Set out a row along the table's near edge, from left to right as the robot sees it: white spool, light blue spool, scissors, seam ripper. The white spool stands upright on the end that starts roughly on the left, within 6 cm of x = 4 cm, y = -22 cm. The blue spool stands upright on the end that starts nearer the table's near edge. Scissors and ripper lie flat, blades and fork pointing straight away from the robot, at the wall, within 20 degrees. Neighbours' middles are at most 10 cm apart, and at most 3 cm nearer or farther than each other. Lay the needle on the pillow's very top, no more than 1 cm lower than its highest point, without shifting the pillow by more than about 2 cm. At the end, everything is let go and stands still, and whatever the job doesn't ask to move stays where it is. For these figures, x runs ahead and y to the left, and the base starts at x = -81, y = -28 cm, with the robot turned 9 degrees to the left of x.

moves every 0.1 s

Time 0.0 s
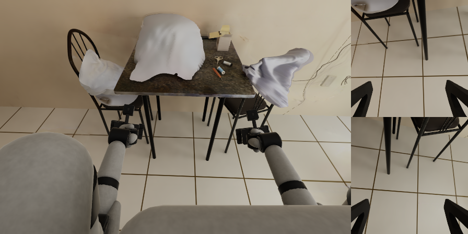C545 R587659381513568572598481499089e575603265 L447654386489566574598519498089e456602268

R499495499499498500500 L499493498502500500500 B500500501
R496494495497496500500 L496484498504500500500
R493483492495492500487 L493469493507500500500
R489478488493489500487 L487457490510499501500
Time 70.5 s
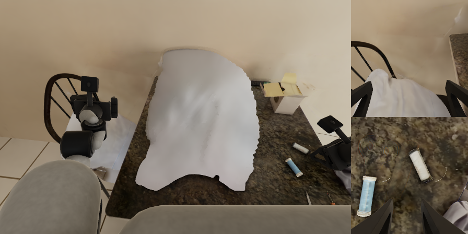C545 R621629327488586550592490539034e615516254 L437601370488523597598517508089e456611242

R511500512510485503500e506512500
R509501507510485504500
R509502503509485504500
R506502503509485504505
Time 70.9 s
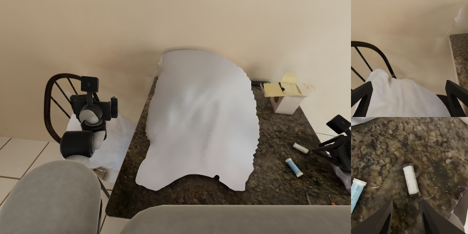C545 R624628332472576559582487555035e617522256 L437601370488523597598517508089e456611242

R504501505509484505505
R500504504508484506505
R499505503507485506500
R497509500504489504500
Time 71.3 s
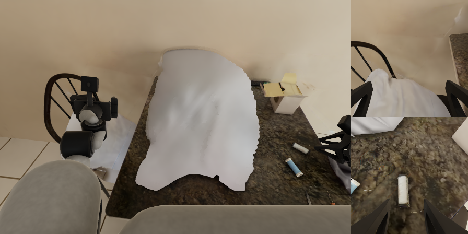C545 R626627336455565562571483569040e618529260 L437601370488523597598517508089e456611242

R497511499501494502500
R495510500500496502500
R496506501500497501500
R497505500
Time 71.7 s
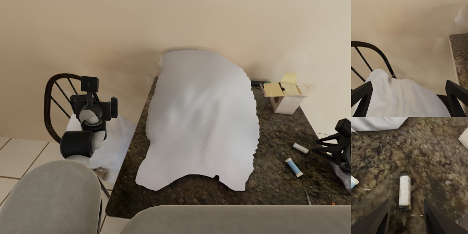C545 R625630336452564560568484572040e618534263 L437601370488523597598517508089e456611242

R497505500
R497503500
R498502499
hold
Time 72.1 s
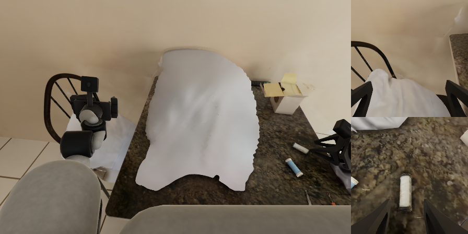C545 R625631337451564560567484572040e618535264 L437601370488523597598517508089e456611242

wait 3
R497504501
R496508502500501501500
R494513505
R494516507
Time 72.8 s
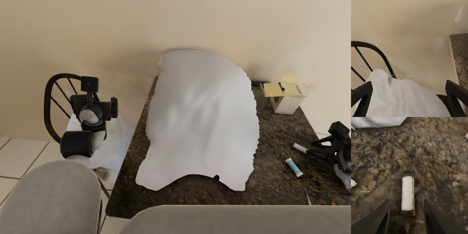C545 R623635338451564560568484572040e618538266 L437601370488523597598517508089e456611242

R495516508
R496516507
R498512505
R498508503
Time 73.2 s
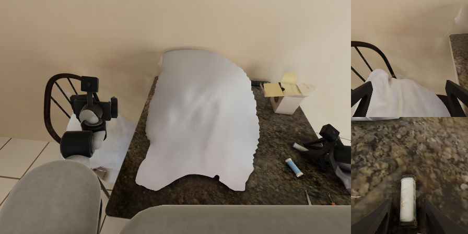C545 R622641340451564560568485572040e616543269 L437601370488523597598517508089e456611242

R499503502501501500470
R501500502501501500470
R501499501500501500483
R501499500500501500491
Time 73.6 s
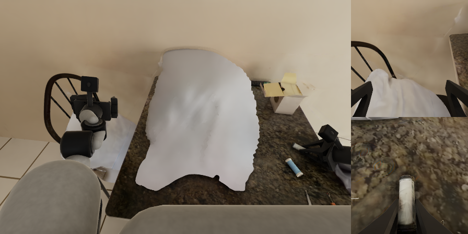C545 R622641340451563560568484572019e616543269 L437601370488523597598517508089e456611242

R500499500500500500491
R501499500500500500491
R501493500
R501487501
R501475501
R502468499
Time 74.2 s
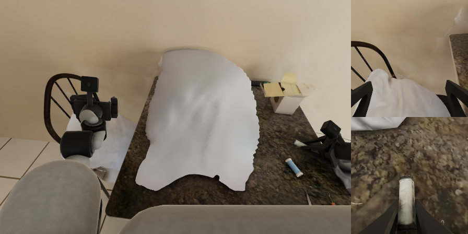C545 R621635341451563560568484572019e617539267 L437601370488523597598517508089e456611242

R503477499
R503489500
R500500497
R499502496
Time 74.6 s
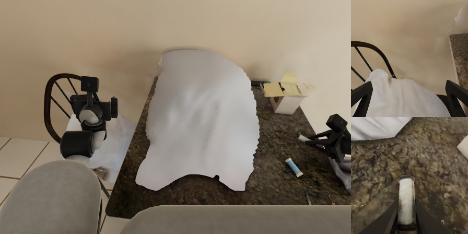C545 R622630342451562561568483571019e617535265 L437601370488523597598517508089e456611242

R500501497
R500501497
R500501497
hold
hold
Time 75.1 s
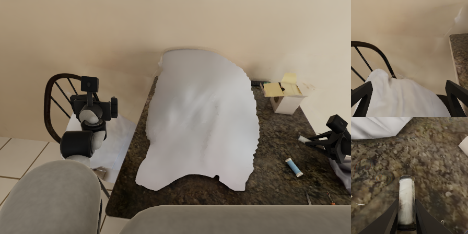C545 R622631341451563561568484571019e617534265 L437601370488523597598517508089e456611242

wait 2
R497499497498500498490
R493498494496500496490
R486491491493499492490
R482486489490499489490
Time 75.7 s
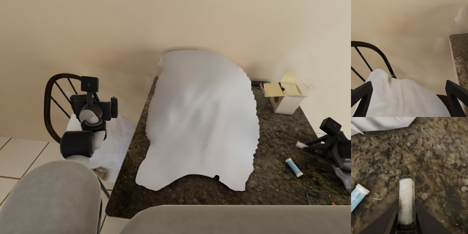C545 R617632335456573552567488573019e617528262 L437601370488523597598517508089e456611242

R479482488490498487490
R480481489490498486490
R480483488490497486490
R479483488490497486490
